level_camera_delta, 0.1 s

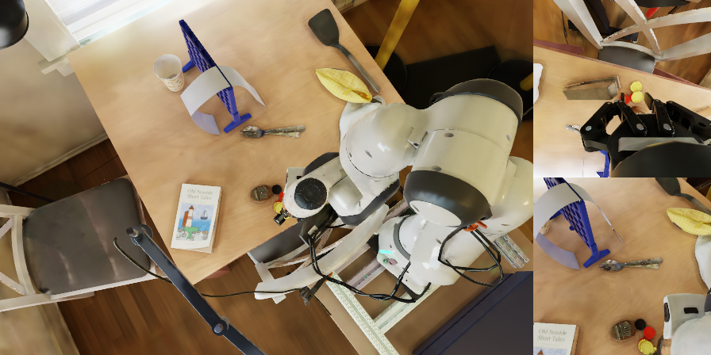R 63 1178 187, -8 99 7, -71 0 -71, 49. Camera 1236, -1 97 23, 100 1 0

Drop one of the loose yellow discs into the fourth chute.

R481507501502496501499
